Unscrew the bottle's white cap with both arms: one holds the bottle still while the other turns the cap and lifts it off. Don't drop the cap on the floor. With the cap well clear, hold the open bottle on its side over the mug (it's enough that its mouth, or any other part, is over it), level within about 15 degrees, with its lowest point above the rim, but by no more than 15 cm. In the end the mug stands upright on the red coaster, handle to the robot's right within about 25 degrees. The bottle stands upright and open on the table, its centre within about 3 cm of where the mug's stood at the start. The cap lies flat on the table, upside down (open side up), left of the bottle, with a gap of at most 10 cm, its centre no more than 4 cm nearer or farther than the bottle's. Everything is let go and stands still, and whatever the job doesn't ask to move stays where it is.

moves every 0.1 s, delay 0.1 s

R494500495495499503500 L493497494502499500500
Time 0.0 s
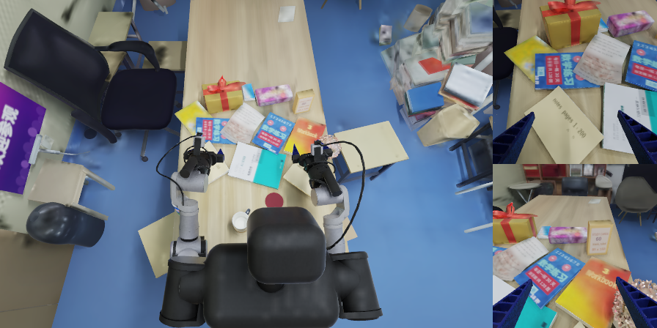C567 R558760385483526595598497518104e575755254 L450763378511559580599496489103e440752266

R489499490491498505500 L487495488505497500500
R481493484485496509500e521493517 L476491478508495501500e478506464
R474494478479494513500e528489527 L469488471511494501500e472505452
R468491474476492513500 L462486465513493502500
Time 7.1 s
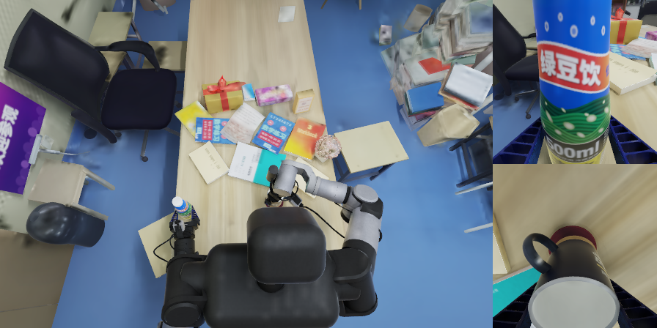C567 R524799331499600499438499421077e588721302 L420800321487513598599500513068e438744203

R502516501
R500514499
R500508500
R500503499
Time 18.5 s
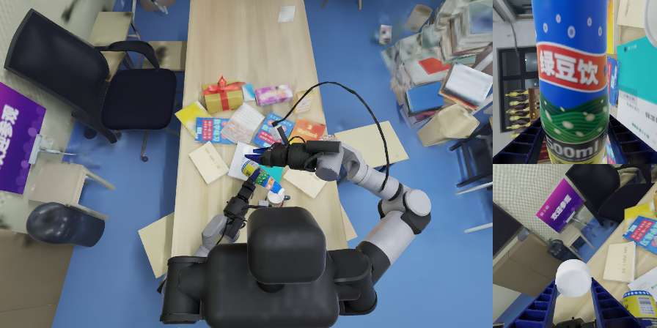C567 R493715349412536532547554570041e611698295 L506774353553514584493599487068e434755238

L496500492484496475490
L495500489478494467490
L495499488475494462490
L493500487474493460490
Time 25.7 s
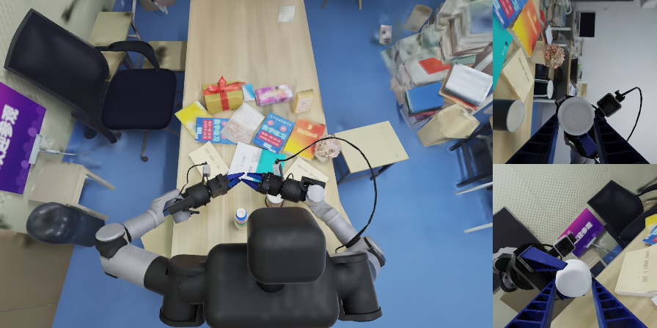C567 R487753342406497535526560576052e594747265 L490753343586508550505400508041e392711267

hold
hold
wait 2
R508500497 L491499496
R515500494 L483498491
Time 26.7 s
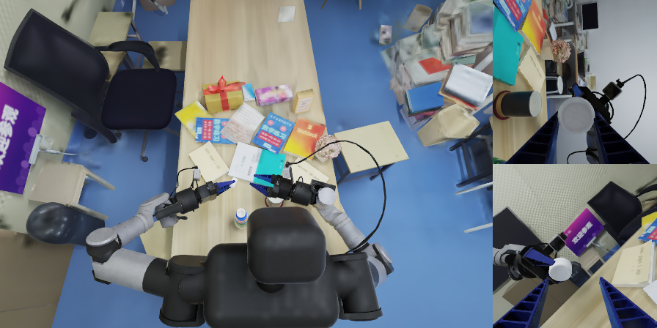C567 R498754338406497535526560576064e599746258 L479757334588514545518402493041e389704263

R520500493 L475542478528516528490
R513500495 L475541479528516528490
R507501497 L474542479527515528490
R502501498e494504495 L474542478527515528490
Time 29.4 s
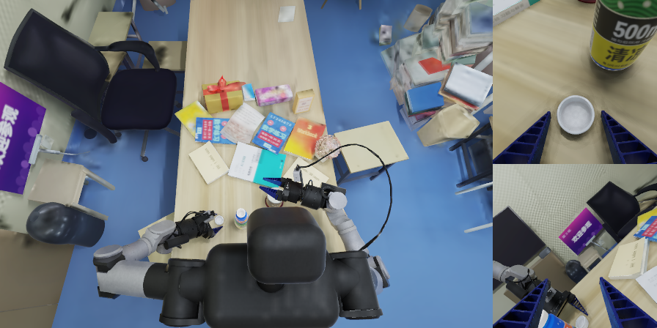C567 R506754335406497535527560576064e596748250 L460816308568564536547500412064e390716251

hold
hold
L499491500
L497484499
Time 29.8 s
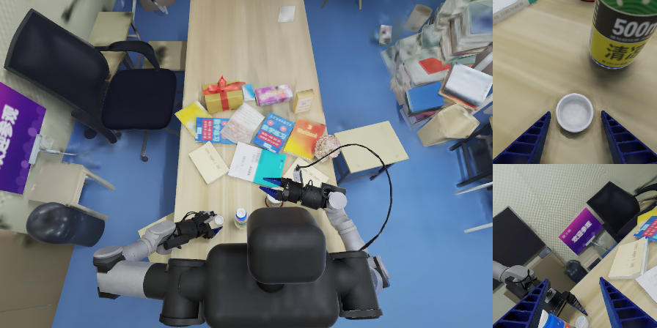C567 R506754335406497535527560576064e596748250 L460816308568564536547499412064e389715251

L491473498
L490466495
L491467495
L493471495
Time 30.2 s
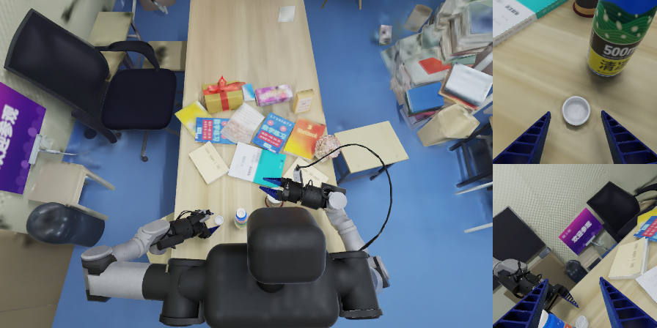C567 R506754335406497535527560576064e596748250 L457804307568564536547499412064e386705249

L495479496
L496486497
L498493498
L499498499
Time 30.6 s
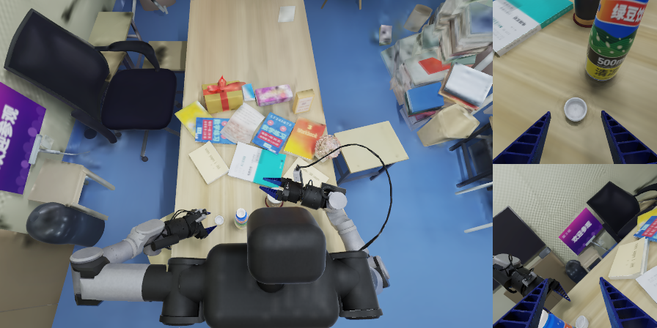C567 R506754335406497535527560576064e596748250 L455797305568563536547499412064e384697248

hold
hold
hold
hold
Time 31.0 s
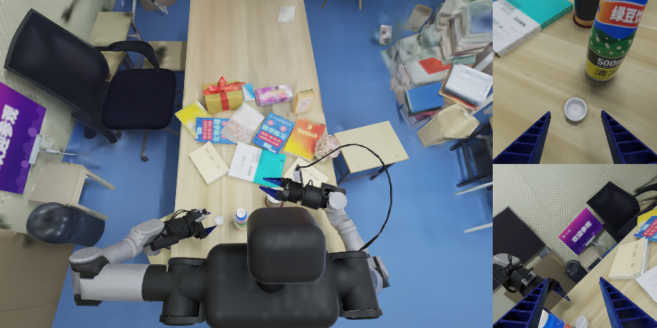C567 R506754335406497535527560576064e596748250 L455796305568563536547499412064e384697248

hold
hold
hold
hold
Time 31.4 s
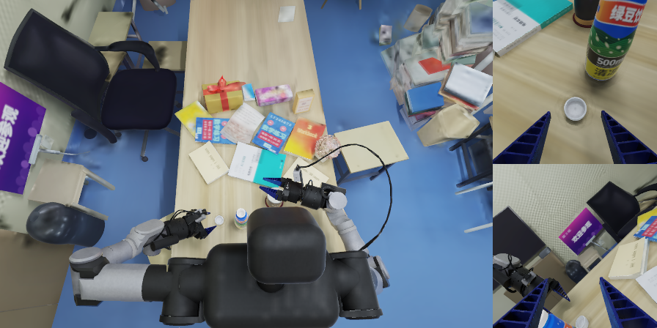C567 R506754335406497535527560576064e596748250 L455796305568564536547499412064e384697248

hold
hold
hold
hold
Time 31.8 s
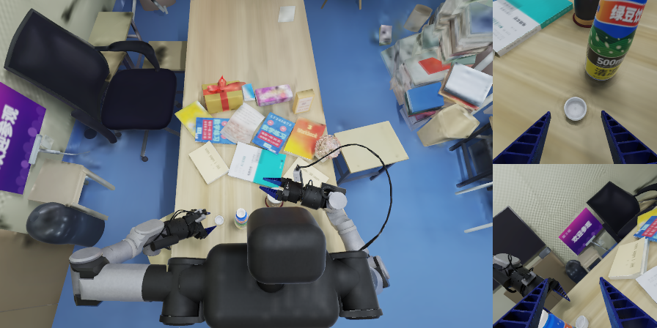C567 R506754335406497535527560576064e596748250 L455796305568564536547499412064e384697248

done
